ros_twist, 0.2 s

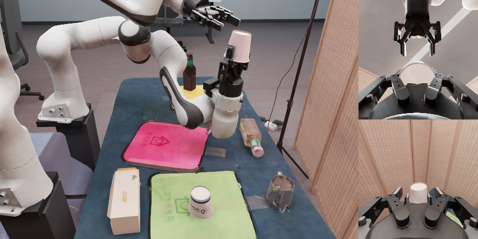R 634 -67 485, 68 -68 -27, -71 -70 1, 80. L 660 -93 429, 5 -4 100, -71 -71 0, 63. Camera 447 -876 659, 4 85 -52, 100 -5 0

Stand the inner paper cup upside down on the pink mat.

right_twist: {linear: {x: 0.014, y: -0.014, z: -0.001}, angular: {x: 0.04, y: 0.04, z: 0.00}}
right_gripper: {position: 0.080}
left_twist: {linear: {x: 0.000, y: 0.000, z: 0.000}, angular: {x: 0.00, y: 0.00, z: 0.00}}
left_gripper: {position: 0.063}
